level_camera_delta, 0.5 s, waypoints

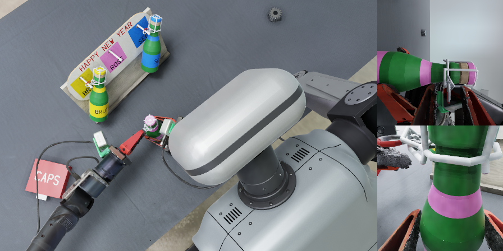R -99 995 233, -90 24 36, 37 1 93, 52. L -129 929 200, 65 1 76, 0 -100 0, 22. Camera 1064, 0 97 24, 100 0 0

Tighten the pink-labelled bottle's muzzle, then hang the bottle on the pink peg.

R500500500500500500459 L500499501499500501478
